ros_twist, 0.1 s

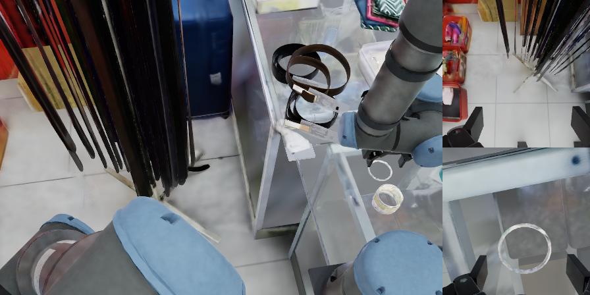R 374 -544 39, 0 0 -100, -17 -98 0, 80. L 377 370 608, 47 -2 -88, 0 -100 2, 88. Camera -152 -15 1032, 54 -9 -83, -16 -99 0

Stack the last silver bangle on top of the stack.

right_twist: {linear: {x: 0.004, y: -0.001, z: -0.063}, angular: {x: 0.00, y: 0.00, z: 0.00}}
right_gripper: {position: 0.080}
left_twist: {linear: {x: 0.000, y: 0.000, z: 0.000}, angular: {x: 0.00, y: 0.00, z: 0.00}}
left_gripper: {position: 0.088}
